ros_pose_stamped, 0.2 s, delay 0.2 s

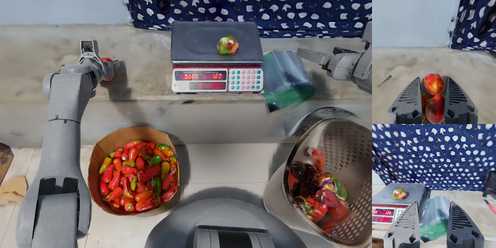R 719 -221 685, 85 11 -52, 12 -99 -2, 101. L 814 501 494, 76 20 -62, 19 -98 -7, 85. Base. Camera 237 140 1117, 46 3 -89, 6 -100 0
right_pose: {position: {x: 0.7193, y: -0.2209, z: 0.6847}, orientation: {x: -0.871, y: -0.045, z: -0.487, w: 0.037}}
right_gripper: {position: 0.1006}
left_pose: {position: {x: 0.8143, y: 0.5008, z: 0.4937}, orientation: {x: -0.896, y: -0.072, z: -0.431, w: 0.075}}
left_gripper: {position: 0.0854}
base: {forward: 0.0000, left: 0.0000, turn_left: 0.000}

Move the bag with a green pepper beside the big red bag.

right_pose: {position: {x: 0.7193, y: -0.2210, z: 0.6846}, orientation: {x: -0.872, y: -0.045, z: -0.487, w: 0.037}}
right_gripper: {position: 0.1022}
left_pose: {position: {x: 0.7942, y: 0.4914, z: 0.5375}, orientation: {x: -0.887, y: -0.061, z: -0.451, w: 0.082}}
left_gripper: {position: 0.0930}
